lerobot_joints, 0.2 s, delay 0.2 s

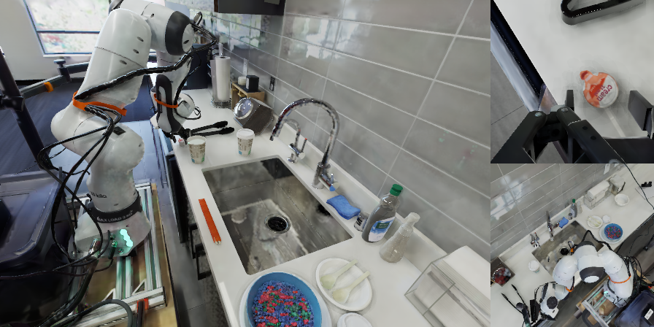R joints 38 32 19 -125 -84 170 -106, 248 532 29, 21 31 -93, 86 -51 2, 59. Camera 129 -602 657, 33 76 -56, 93 -36 5
{"j1.pos": 38.2, "j2.pos": 32.3, "j3.pos": 19.4, "j4.pos": -125.4, "j5.pos": -83.7, "j6.pos": 169.9, "j7.pos": -106.3, "grip.pos": 66}

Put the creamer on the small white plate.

{"j1.pos": 38.2, "j2.pos": 34.6, "j3.pos": 18.9, "j4.pos": -122.9, "j5.pos": -85.5, "j6.pos": 171.9, "j7.pos": -105.2, "grip.pos": 66}
